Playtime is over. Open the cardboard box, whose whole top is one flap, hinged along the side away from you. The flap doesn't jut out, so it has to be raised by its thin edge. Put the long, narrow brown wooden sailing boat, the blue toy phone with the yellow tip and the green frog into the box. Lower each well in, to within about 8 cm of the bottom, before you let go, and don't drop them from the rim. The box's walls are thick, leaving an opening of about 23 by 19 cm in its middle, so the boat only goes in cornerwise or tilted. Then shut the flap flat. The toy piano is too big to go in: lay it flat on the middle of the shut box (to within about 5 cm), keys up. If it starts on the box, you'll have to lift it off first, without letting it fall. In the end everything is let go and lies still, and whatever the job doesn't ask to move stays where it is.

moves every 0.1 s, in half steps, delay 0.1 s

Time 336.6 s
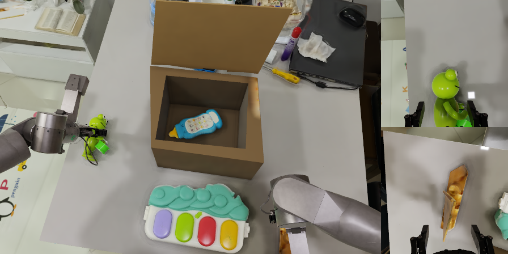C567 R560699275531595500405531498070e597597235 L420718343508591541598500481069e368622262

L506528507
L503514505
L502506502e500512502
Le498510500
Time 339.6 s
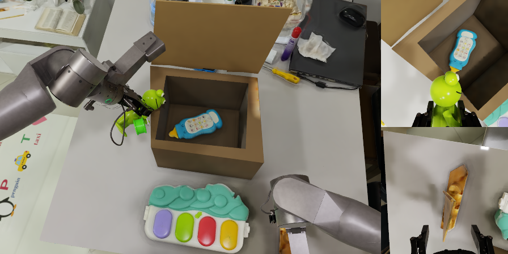C567 R560699275531595500405531498070e597597235 L469672341531591526566499425039e387606274

L625464499502526500490
L628472497500528500490
L632480494500528500490e606480528
L628500495500526498490e607484520
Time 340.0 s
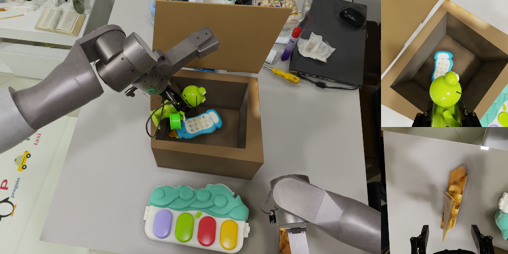C567 R560699275531595500405531498070e597597235 L494666341536591520550499413039e405601282

L618518499502526500490
L576542500500516500490
L540556497500508500490
L513538501e517502502
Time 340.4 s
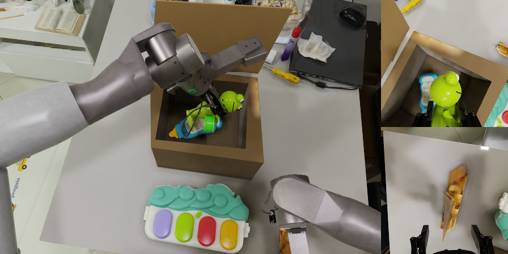C567 R560699275531595500405531498070e597597235 L514670340539591515536499407039e422601285

L506514499e512492497
hold
hold
hold
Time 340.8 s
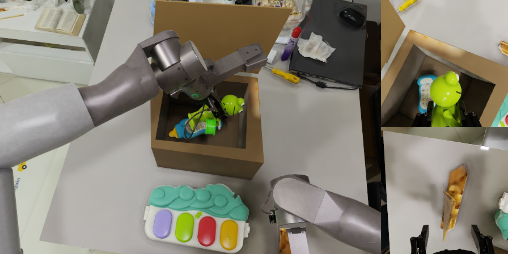C567 R560699275531595500405531498070e597597235 L515673340539591514536499407039e423602286

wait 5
R500500500500500500475 L498526502500498500490
R500500500500500500475 L497552505502494502490
R500500500500500500483 L496584499
L497596495
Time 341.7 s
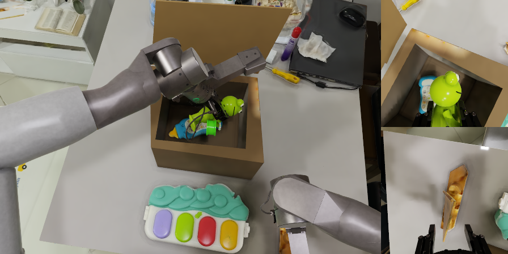C567 R560699275531595500405531498047e597598235 L515679341539591517538501407039e424604287

R507520496 L495604495
R515540493500498500500e511520502 L495604495
R515552486 L495600495
R514550489 L498596492
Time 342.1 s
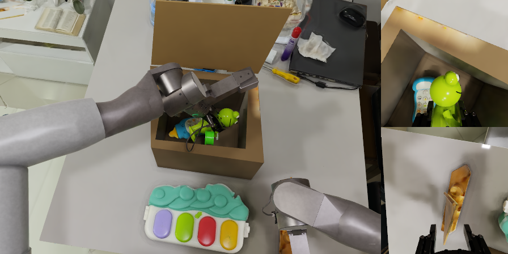C567 R562703275531595502405531497045e598600235 L515698341539591517538501408039e424613290

R513546493 L499582494
R513544495e517542504 L497570497
R512536497e518542500 L498550498
R507528496 L499540496
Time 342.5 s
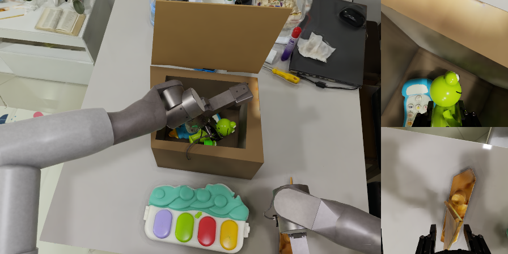C567 R564712275531595501405531496045e600605237 L515712341538591517538501408039e426620291

R504514499 L500520498
R502506498 L500510498
hold
hold
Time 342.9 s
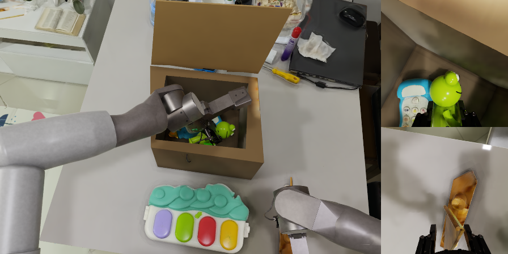C567 R565714274531595501405531497045e601608237 L515716341538591516538501408039e426622292

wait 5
R500500500500498500460 L500500500500500500532
R500500500500498500460 L498500500500500500532
R500500500498500500467 L498498500500500500528
R500500500498500500487 L498498498500500500510
